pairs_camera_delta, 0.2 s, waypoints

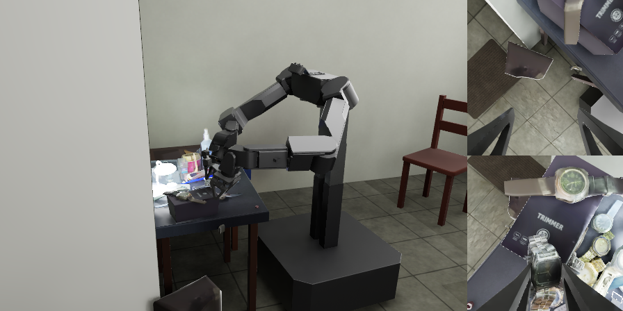R -98 96 1763, -30 95 -6, -82 -23 52, 33. L -47 139 1548, -29 84 47, 46 -31 84, 71. Camera 832, 0 -94 -34

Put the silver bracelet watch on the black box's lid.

R: position x=-29 y=+21 z=-27 rotation rx=+0.1 ry=+0.9 rz=+1.2 grip=-10 | L: position x=+1 y=-4 z=-1 rotation rx=+0.0 ry=-0.1 rz=+0.6 grip=+1
